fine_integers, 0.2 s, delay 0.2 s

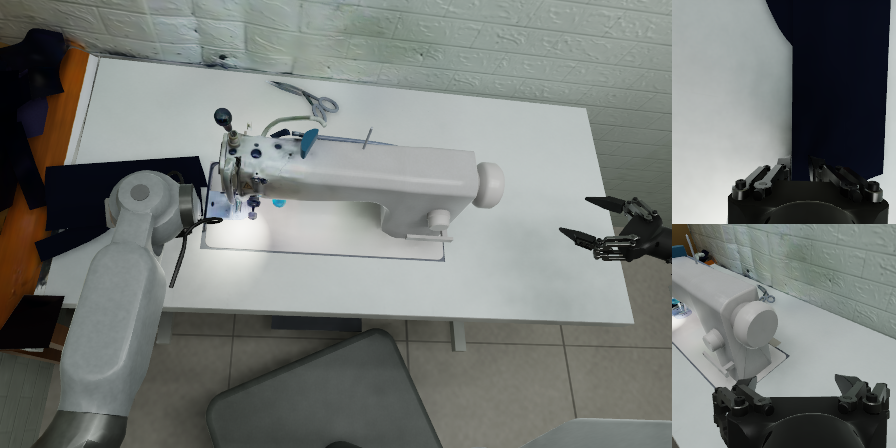R 291 -453 198, 75 31 -59, 36 -93 -4, 89. L 592 158 14, 34 -8 -94, 91 -22 35, 20. Camera 211 144 865, 28 -27 -92, -39 -91 15
29081,-45260,19787,-25939,-4565,-13082,8940,59153,15805,1445,22301,17629,3170,2037

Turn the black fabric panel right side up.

29081,-45260,19787,-25939,-4565,-13082,8940,58881,15903,995,22343,17672,3098,1547
